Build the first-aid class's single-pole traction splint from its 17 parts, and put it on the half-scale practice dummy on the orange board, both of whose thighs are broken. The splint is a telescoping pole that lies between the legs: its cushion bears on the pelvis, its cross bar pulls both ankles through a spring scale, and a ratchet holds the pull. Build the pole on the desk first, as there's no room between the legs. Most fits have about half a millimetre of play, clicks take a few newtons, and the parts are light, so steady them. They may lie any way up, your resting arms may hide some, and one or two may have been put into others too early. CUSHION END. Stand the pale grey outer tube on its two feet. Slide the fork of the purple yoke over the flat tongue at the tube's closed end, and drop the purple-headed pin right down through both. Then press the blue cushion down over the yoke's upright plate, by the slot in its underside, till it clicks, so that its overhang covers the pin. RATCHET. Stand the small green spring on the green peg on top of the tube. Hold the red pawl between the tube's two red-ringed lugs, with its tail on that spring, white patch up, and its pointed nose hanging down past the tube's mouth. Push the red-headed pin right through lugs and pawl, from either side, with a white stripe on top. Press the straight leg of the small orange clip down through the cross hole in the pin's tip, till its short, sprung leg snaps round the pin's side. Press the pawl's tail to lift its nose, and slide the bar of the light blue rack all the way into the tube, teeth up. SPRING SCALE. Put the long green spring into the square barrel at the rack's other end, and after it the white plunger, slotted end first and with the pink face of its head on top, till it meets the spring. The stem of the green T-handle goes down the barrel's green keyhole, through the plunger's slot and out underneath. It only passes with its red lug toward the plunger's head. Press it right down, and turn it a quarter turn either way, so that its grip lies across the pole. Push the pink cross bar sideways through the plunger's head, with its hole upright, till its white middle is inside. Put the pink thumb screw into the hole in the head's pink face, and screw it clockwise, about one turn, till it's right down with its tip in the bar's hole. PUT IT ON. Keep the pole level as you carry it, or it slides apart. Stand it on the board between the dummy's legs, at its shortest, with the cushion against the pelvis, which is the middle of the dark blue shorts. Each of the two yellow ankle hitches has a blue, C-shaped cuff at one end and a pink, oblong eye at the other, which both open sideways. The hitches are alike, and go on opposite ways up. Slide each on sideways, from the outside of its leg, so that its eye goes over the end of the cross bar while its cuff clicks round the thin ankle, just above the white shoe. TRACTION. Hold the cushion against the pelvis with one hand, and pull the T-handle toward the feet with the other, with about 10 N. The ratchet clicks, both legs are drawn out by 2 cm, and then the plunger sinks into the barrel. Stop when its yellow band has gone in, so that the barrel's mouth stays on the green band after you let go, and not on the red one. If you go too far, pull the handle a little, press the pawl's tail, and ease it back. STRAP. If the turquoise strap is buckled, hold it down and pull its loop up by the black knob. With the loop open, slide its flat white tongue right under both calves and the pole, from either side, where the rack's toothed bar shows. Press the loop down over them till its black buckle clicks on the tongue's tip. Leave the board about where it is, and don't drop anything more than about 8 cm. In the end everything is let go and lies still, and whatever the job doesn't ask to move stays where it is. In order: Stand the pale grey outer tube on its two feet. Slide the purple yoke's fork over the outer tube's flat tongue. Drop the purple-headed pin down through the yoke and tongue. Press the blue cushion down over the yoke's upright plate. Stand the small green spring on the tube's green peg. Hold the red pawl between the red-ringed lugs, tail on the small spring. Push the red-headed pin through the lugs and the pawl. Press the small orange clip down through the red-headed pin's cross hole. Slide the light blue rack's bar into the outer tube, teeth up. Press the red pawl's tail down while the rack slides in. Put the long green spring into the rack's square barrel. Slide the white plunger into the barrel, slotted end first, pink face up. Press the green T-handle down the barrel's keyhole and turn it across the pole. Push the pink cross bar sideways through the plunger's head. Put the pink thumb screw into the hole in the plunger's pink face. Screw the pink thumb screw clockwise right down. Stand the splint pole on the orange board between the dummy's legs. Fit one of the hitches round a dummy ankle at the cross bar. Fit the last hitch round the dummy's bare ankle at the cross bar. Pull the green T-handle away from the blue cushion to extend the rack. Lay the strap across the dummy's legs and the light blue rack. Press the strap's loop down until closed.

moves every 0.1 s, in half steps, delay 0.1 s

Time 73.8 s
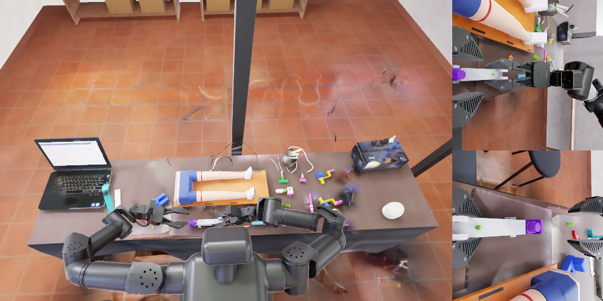C558 R482831339424565497496500600026e610762313 L453804339594535505505500400052e367741275

hold
hold
hold
hold
R500500500502500500514
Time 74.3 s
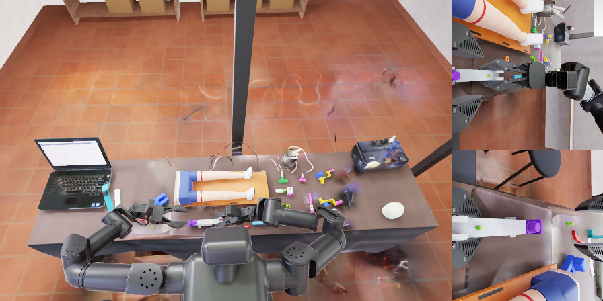C558 R482831339424565497496500600026e610762313 L453804338594535505505500400054e367740274

R500500500502500500512
R502502500500500500510
R502504500
R504504500
